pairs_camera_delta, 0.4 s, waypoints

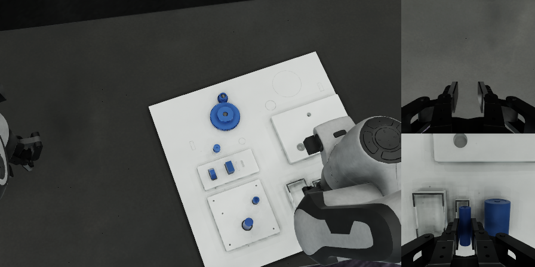R 243 111 976, 0 32 95, 94 -32 10, 14. L -309 54 853, 0 32 95, 94 -33 11, 26. Camera 1007, 0 -32 -95

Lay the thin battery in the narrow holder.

R: position x=-5 y=+0 z=+7 grip=-13 | L: position x=+0 y=+0 z=+0 grip=+1
